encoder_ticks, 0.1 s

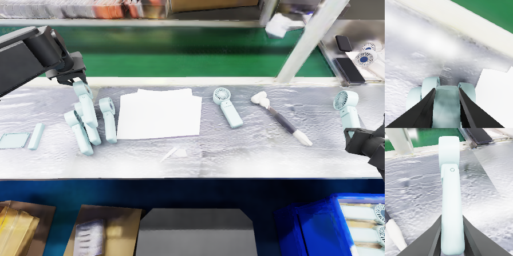R joints 19 45 -3 -102 -46 -20 26, 473 -470 84, 79 -19 -58, -22 -97 1, 23. L joints 59 -47 -70 72 82 47 -65, 639 407 122, 17 8 -98, 43 -90 0, 31. Torso joints 62. Base. Camera 217 26 549, 50 0 -87, 0 -100 0
2268,2561,2017,884,1523,1825,2348,23,2721,1508,1251,2865,2984,2580,1312,31,62,0,0,2048

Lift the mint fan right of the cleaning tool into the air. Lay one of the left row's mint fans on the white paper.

2271,2563,2015,876,1523,1823,2352,0,2723,1505,1249,2874,2984,2582,1311,0,62,0,0,2048
